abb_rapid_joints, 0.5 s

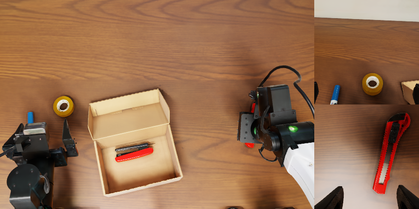R joints 8 69 39 -39 3 11, 254 -227 96, 36 -2 -93, -4 -100 0, 51. L joints 2 1 4 -20 -3 1, 232 275 157, 95 12 -29, 11 -99 -6, 93. Camera 24 36 908, 33 -3 -94, 0 -100 3
T_ROB_R: MoveAbsJ [7.8,68.6,38.6,-39.1,3.3,11.0], vmax, fine, tool0;
T_ROB_R: g_MoveTo 51.4;
T_ROB_L: MoveAbsJ [1.9,1.2,4.3,-19.9,-3.4,1.2], vmax, fine, tool0;
T_ROB_L: g_MoveTo 92.6;

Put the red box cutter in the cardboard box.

T_ROB_R: MoveAbsJ [3.7,72.2,38.3,-36.2,6.8,20.5], vmax, fine, tool0;
T_ROB_R: g_MoveTo 52.4;
